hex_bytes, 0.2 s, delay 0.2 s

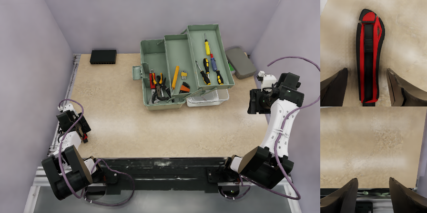R 421 756 401, -1 88 48, 100 0 1, 46. L -415 945 383, -32 77 55, 86 0 50, 60. Camera 972, 0 88 48, 100 0 0

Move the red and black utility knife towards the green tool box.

8008008008008008007CB7ED80881F812802801571
